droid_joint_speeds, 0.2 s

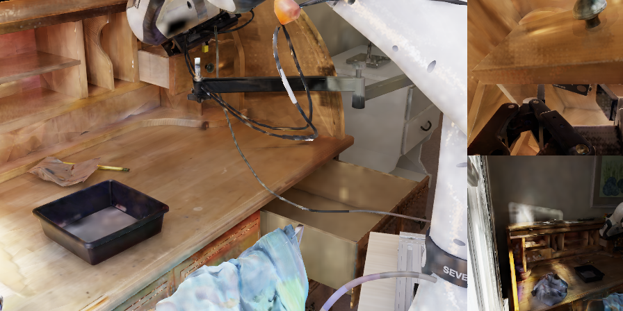R joints 0 53 -54 -88 22 154 -3, 574 -592 385, 8 -63 -77, 70 59 -41, 59. Camera 108 661 715, 26 -88 -40, -96 -28 0

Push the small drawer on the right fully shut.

[0.04, -0.03, -0.02, -0.04, -0.01, 0.00, 0.00, 0.33]
